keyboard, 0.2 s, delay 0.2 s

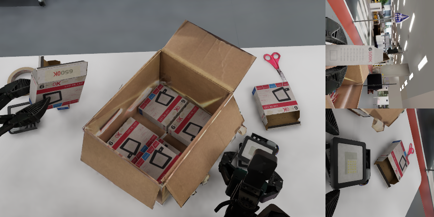R 246 807 285, 38 59 71, 88 0 -47, 94. L -260 584 359, 87 -3 49, 49 7 -87, 37. Camera 838, 0 88 48, 100 0 0

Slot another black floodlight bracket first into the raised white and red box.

R> d1 w1 x22 L> x18
